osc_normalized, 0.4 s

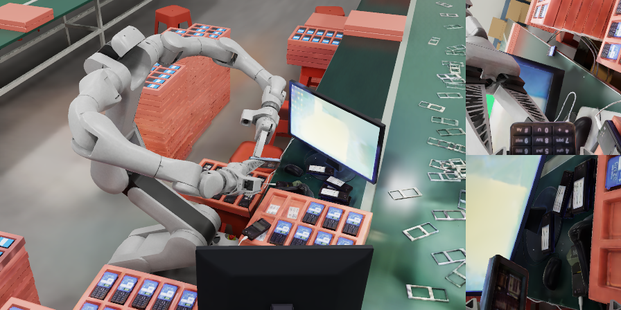R 507 -94 245, 26 86 -45, 6 -48 -88, 83. L 470 -8 253, 10 -97 -23, -32 18 -93, 44. Camera 884 -1409 1266, -28 78 -56, 94 34 0

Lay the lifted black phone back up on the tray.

[-0.140, 0.080, 0.112, 0.371, 0.074, 0.099, -0.24, -0.196, 0.035, 0.124, -0.217, -0.330, -0.194, 0.38]
